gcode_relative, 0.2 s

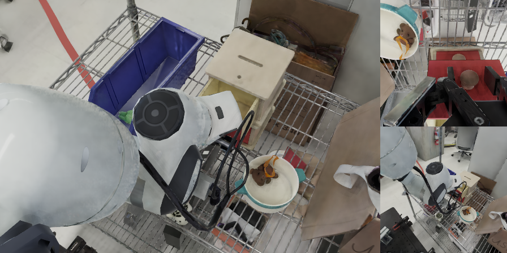R 674 34 163, 50 4 -87, -9 100 0, 46. Camera 281 -184 907, 44 30 -85, 57 -82 0

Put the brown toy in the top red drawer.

G91 G1 X-7.2 Y-0.7 Z10.2 A0.0 B0.0 C0.0 S45.0
